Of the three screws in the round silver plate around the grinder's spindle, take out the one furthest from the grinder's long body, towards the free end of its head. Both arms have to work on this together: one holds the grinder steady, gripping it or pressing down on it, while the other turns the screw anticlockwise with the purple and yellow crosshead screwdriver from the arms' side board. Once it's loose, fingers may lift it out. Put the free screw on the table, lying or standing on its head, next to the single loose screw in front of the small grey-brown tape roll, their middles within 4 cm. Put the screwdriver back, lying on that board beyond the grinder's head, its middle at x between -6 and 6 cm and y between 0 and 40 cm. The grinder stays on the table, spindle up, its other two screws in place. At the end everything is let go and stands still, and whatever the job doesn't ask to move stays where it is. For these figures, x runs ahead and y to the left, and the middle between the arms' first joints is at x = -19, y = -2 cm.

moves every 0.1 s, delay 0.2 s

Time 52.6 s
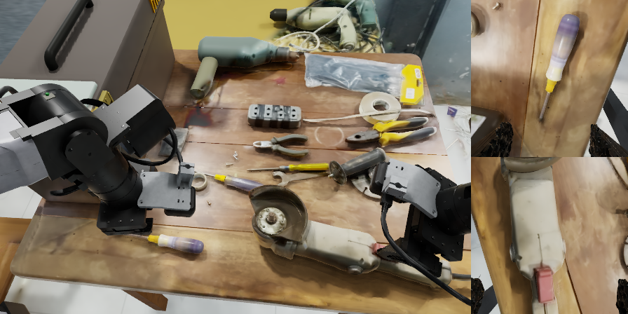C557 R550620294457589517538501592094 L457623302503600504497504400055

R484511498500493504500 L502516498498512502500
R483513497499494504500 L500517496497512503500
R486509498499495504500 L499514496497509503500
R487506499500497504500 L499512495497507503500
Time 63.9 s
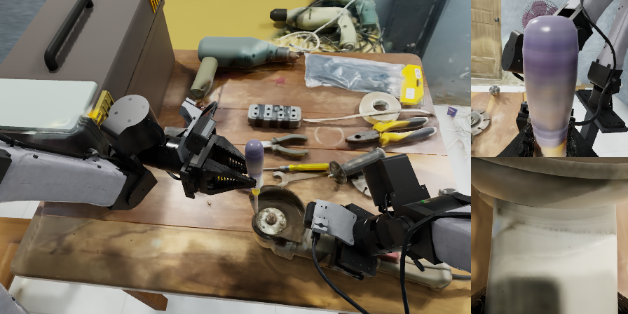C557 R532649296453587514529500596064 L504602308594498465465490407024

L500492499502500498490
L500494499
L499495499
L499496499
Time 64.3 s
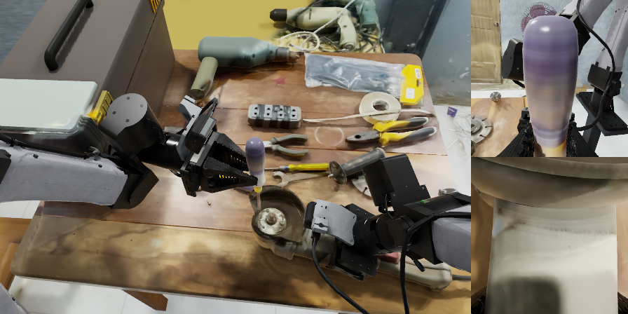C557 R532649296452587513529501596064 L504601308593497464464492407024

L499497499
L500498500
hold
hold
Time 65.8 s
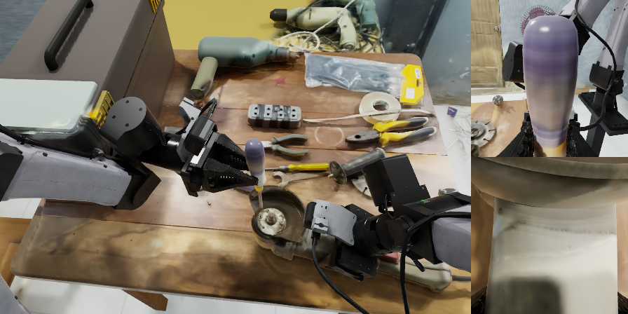C557 R532649296452587513529501596064 L504602308593496464464496407024

L499521504497500502490
L500519503497500502490
L500516502497499502490
L499515502497499502490
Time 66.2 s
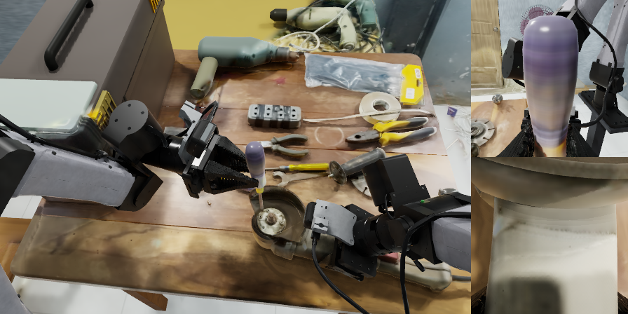C557 R532649296452587513529501596064 L504604309593495464463497407024

L499516503497499503490
L499516503496500503490
L499515501496500503490
L499513501497500502490
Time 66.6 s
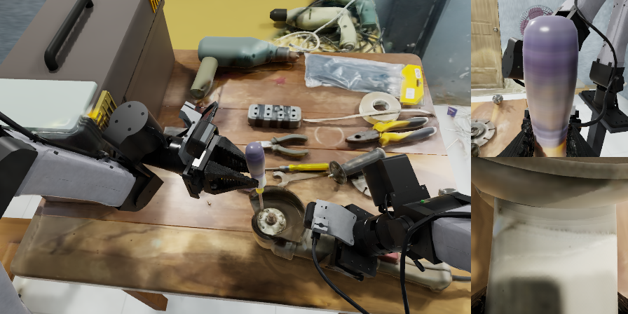C557 R532649296452587513529501596064 L505604309593495464464497407024

L499506500
L499503500
L499501500
hold
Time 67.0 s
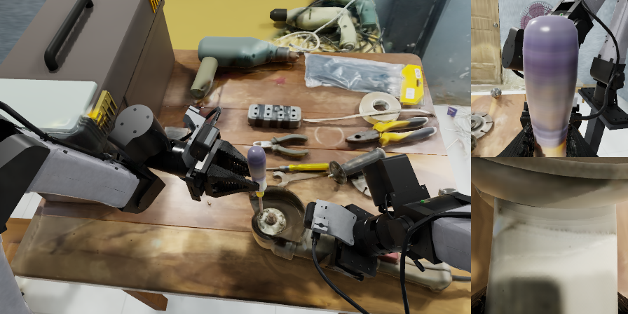C557 R532649296452587513529501596064 L505607309593496464464494407024

hold
L499502501
L498504502
L498504502
L498502502
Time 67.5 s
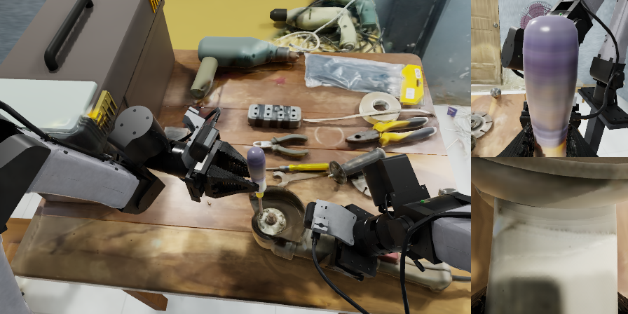C557 R532649296452587513529501596064 L505608309593496464464494407024

hold
hold
hold
hold
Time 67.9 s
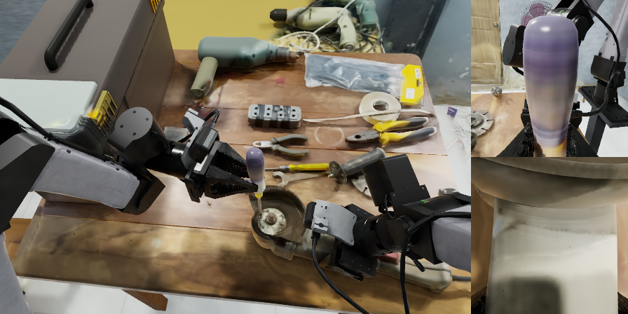C557 R532649296452587513529501596064 L504608309593496464464494407024

hold
L500500500
L501501499
L501502499
L500503500
L500504500
L500504500
L500505499
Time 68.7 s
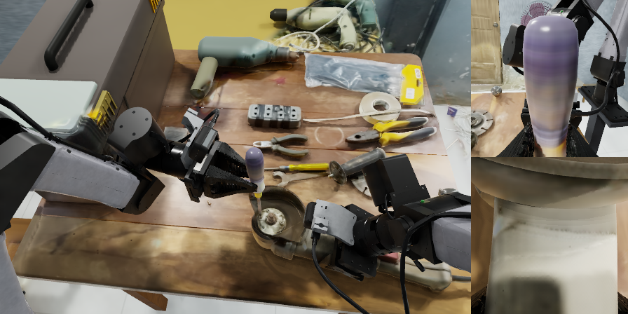C557 R532649296452587513529501596064 L504609309593496464464494407024

L500506499
L500506499
L500506499
L500506499
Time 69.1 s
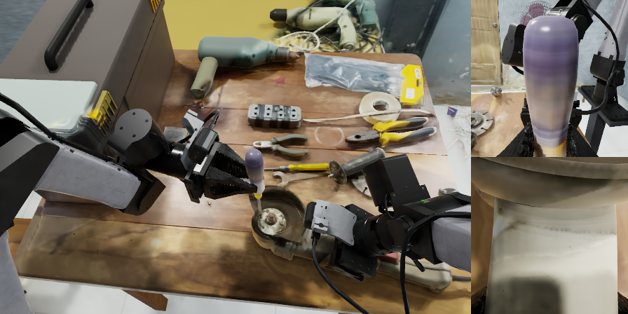C557 R532649296452587513529501596064 L504609309593496463463495407024

L500506499
L501506500
L501506500
L501505500
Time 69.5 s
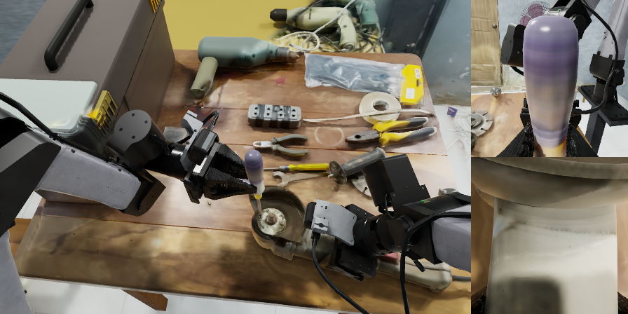C557 R532649296452587513529501596064 L504609309593495463463496407024

L501505500
L501505500
L501505500
L501505500
L501505500
L501505500
L501505500498495502490
L501505501498490502490
L501504502497482503490
L501504504497477504490
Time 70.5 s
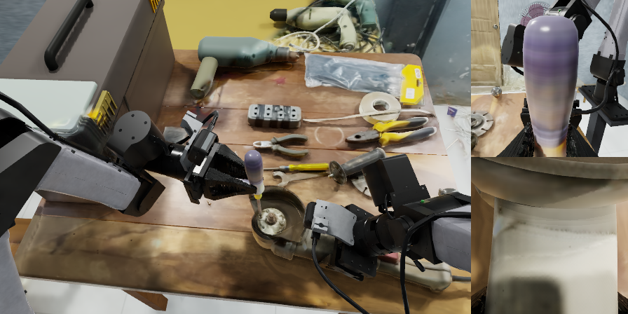C557 R532649296452587513529502596064 L504609309594495466466496406024

L502504505496474504490
L502504506495473505490
L502504507494472505490
L502504507494472505490
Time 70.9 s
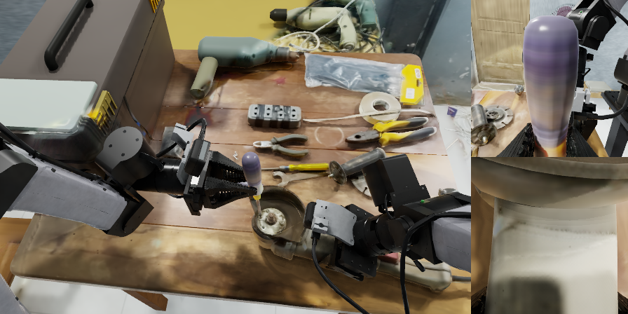C557 R532649296452587513529502596064 L503609308599495489489496401024

L502504507494471505490
L502504507494471504490
L502504507494471504490
L501504507494471504490
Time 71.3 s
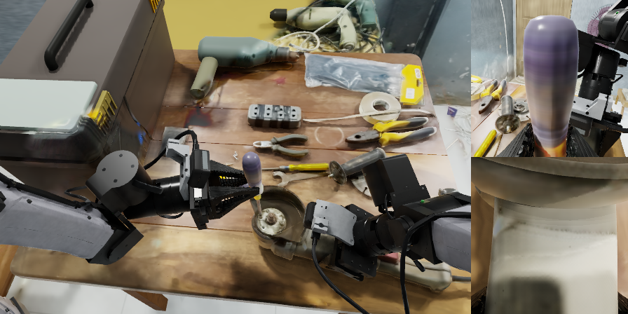C557 R532649296452587513529502596064 L503609309599497516516494401024

L500504507494471504490
L499504508494470504490
L498504507493470504490
L497504507493471504490
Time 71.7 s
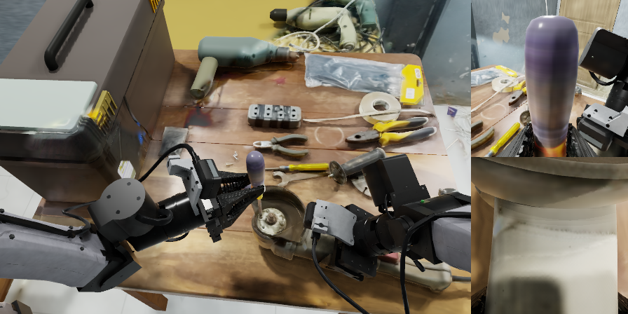C557 R532649296452587513529502596064 L505609309589500546546492412024

L496505506493471504490
L496505506493471504490
L496505505493471504490
L496505505493471503490
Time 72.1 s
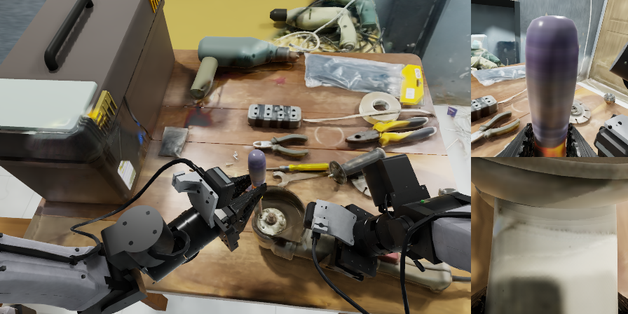C557 R532649296452587513529502596064 L504609310575502566566492425024

L496505505493471503490
L495505504493471502490
L495505503493471502490
L495505502494471501490
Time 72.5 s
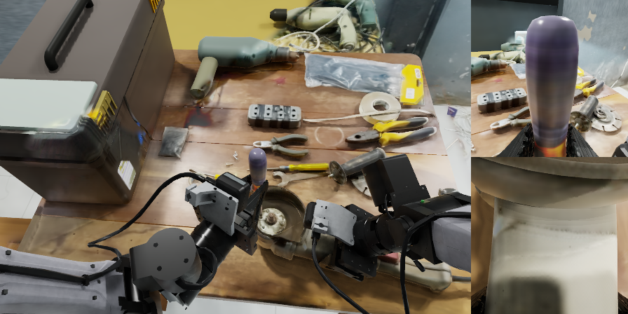C557 R532649296452587513529502596064 L504609311553507584585493447024

L495505501495472501490
L496505501495473501490
L496505500496481500490
L497505499496490499490
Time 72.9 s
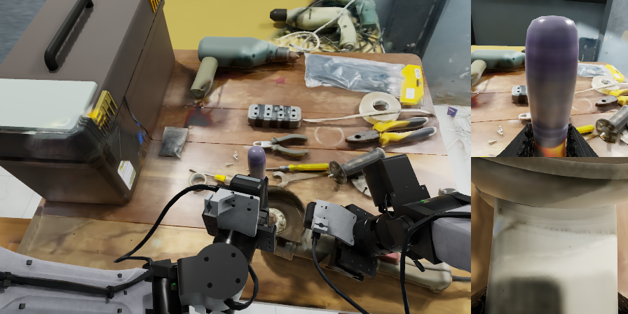C557 R532649296452587513529502596064 L504609311523510597597495477024

L498506499497496499490
L500506498
L501506498
L502505498
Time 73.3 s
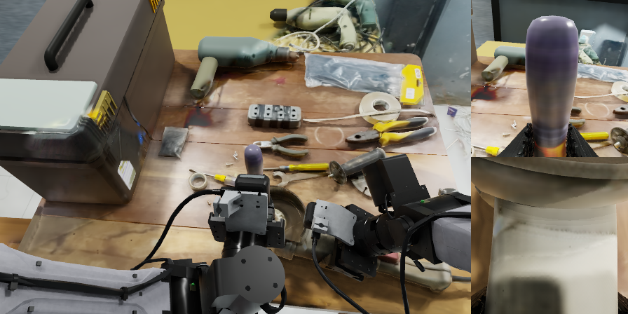C557 R532649296452587513529502596064 L503609312517511598598492484024

L502505498498502502490
L503505498498502502490
L503505498498502502490
L503505498498502502490
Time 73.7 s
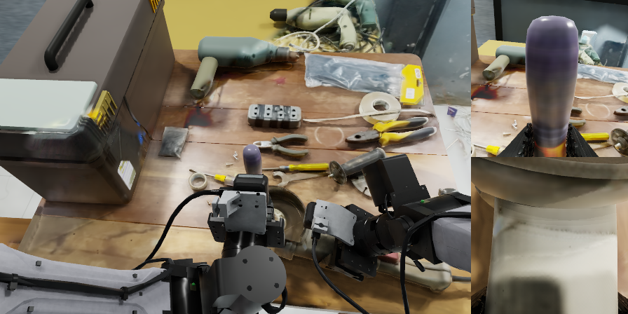C557 R532649296452587513529502596064 L503609312516511598598491485024

L502505498498502502490
L502505498498502502490
L503505498498502502490
L503503500499505502490
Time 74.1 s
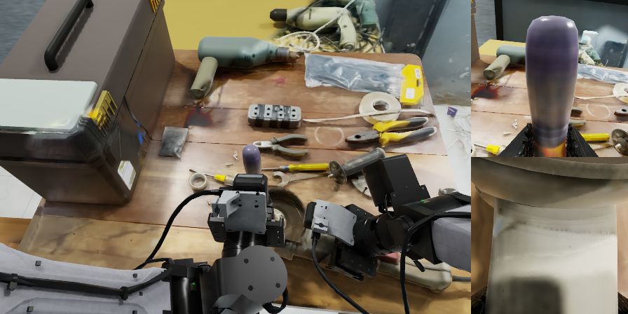C557 R532649296452587513529502596064 L503609312516511598598491485024

L504501502499508502490
L504498502499508502490
L505496500499508502490
L504492501499507502490
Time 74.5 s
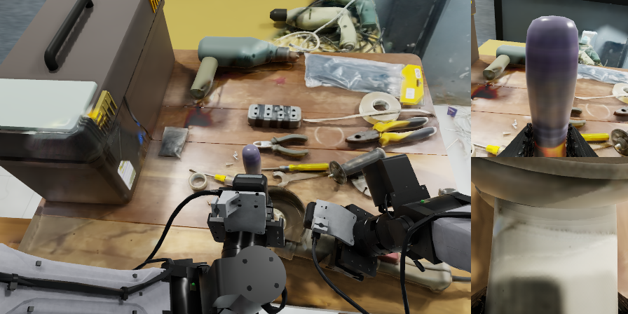C557 R532649296452587513529502596064 L503609312517511598598491484024

L503487501499506501490
L501478502499505500490
L500470502499504500490
L490469500496508504490
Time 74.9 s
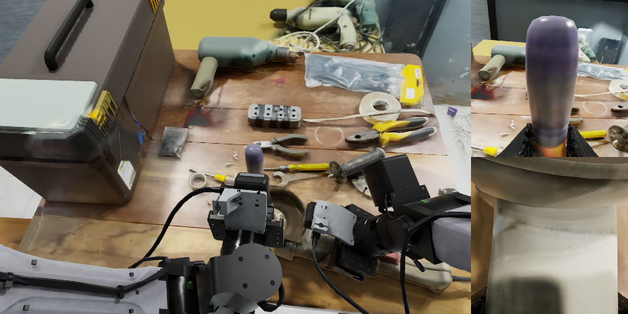C557 R532649296452587513529502596064 L504609312521513597598493480024

L480470499494512508490
L471473498492514511490
L470479496490516511490
L473486494489518512490
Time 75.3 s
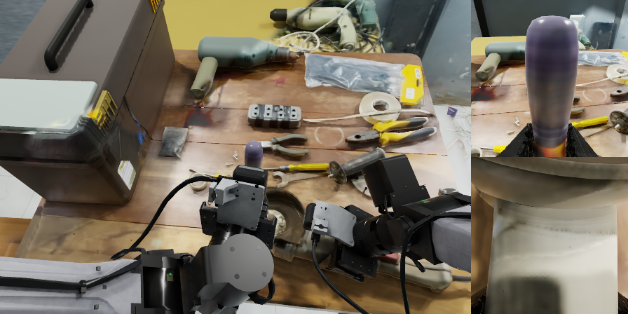C557 R532649295452587513528502596064 L498607311528522593596504471024

L474492492489519513490
R501500501501501500531 L475494491489519512490
R500500501501500500531 L476495490489520512490
R501501500500501500521 L477495490489520511490
